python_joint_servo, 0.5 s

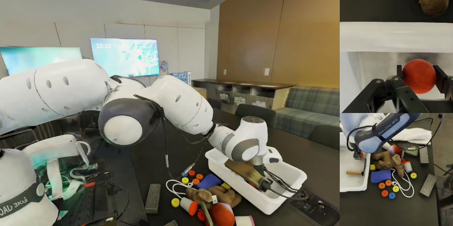R joints -18 77 14 -56 -19 142 -8, 792 -129 28, 17 -1 -99, -8 100 -2, 44. Camera 277 -432 553, 38 88 -30, 91 -41 -5
arm.servo_j([-0.316, 1.335, 0.245, -0.974, -0.324, 2.476, -0.132])
arm.gripper.move(0.044)

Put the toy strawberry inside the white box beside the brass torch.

arm.servo_j([-0.316, 1.337, 0.245, -0.973, -0.321, 2.476, -0.131])
arm.gripper.move(0.065)
